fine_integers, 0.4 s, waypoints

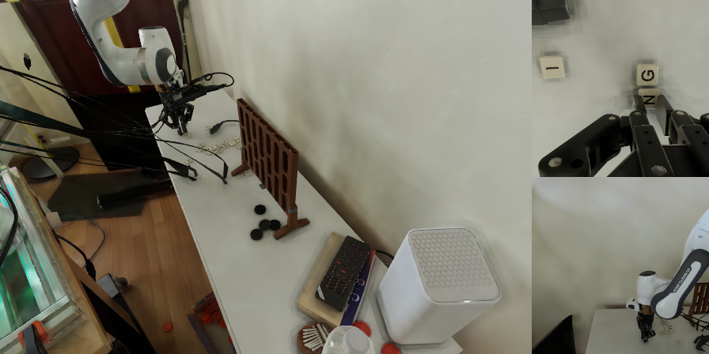R 554 235 16, 0 -1 -100, -100 -2 0, 18. Camera 182 -580 568, 50 52 -69, 69 -72 -3
55386,23474,1562,22352,-21991,17,1774

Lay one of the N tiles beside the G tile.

55482,23379,2158,22325,-22049,27,3197
